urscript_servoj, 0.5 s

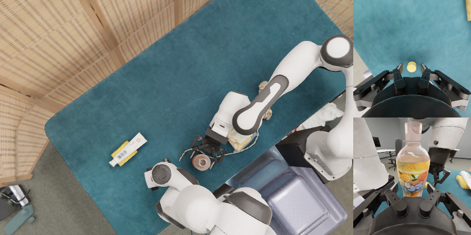R joints -35 85 65 -139 -7 169 -148, 245 240 94, -45 84 -30, 88 47 -1, 84. L joints 52 3 -26 -169 5 165 -96, 268 372 31, -10 -5 -99, 95 -30 -8, 55. Camera 318 311 1444, 10 -7 -99, -55 -83 0
servoj([-0.6038, 1.4823, 1.1362, -2.4295, -0.1202, 2.9517, -2.5764]) # right
rq_move(2) # right
servoj([0.9023, 0.0492, -0.4524, -2.9495, 0.0847, 2.8876, -1.6829]) # left
rq_move(91) # left

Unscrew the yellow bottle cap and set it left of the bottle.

servoj([-0.7295, 1.4361, 1.1559, -2.4702, -0.1213, 2.8592, -2.5770]) # right
rq_move(1) # right
servoj([0.8602, -0.1697, -0.4770, -2.9245, -0.1776, 2.6598, -1.4948]) # left
